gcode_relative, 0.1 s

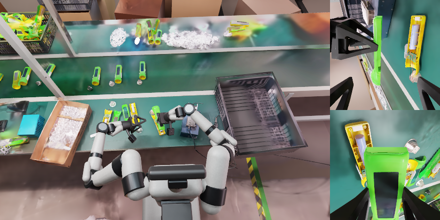R 433 61 132, 15 49 -86, -28 85 44, 40. L 406 176 160, 31 -85 -43, -7 43 -90, 81. Camera -135 36 1303, 48 0 -87, -2 -100 -1

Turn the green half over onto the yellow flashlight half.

T1 G91 G1 X-0.8 Y2.9 Z-0.7 A-1.0 B-0.3 C0.4 S0.0
T2 G91 G1 X-1.1 Y0.6 Z-2.3 A0.4 B0.2 C0.3 S82.8
